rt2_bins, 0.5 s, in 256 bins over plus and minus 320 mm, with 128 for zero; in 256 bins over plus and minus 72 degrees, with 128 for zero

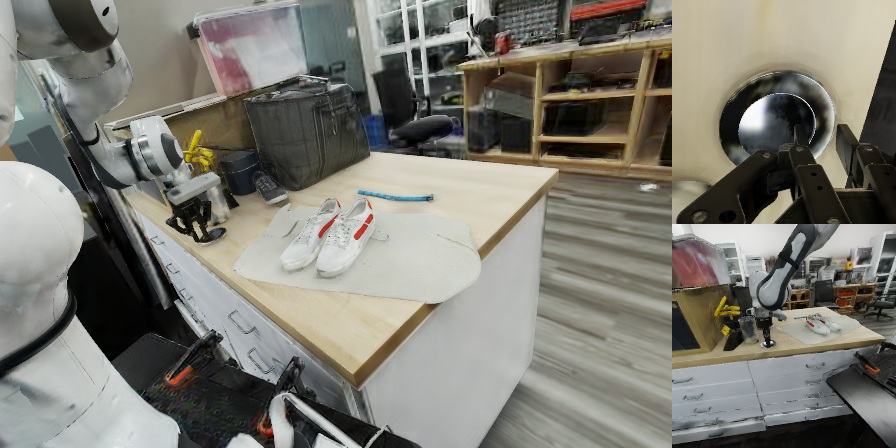R 494 428 25, 2 0 -100, -98 18 -2, 26. Camera -26 -420 431, 73 51 -46, 47 -86 -21

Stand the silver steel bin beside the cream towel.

0 135 134 176 128 128 125 152
